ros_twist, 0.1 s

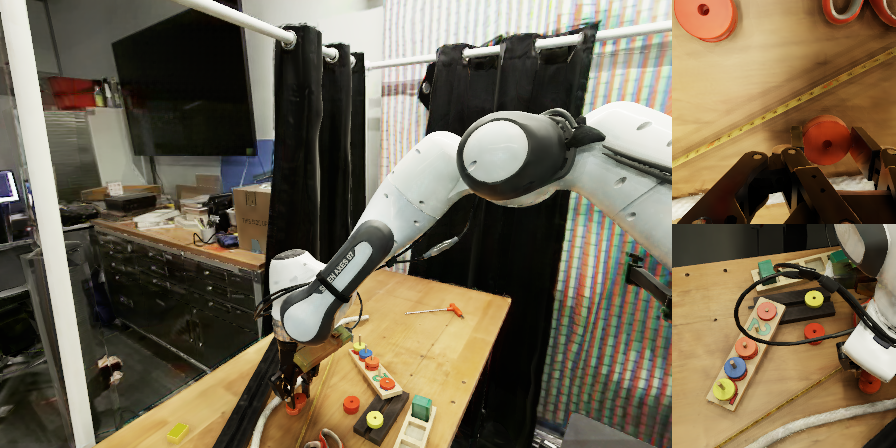R 654 119 37, -2 0 -100, -7 100 0, 36. Camera 138 476 597, 70 -67 -24, -69 -72 -3

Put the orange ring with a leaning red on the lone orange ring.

twist: {linear: {x: 0.000, y: 0.000, z: 0.000}, angular: {x: 0.00, y: 0.00, z: 0.00}}
gripper: {position: 0.000}
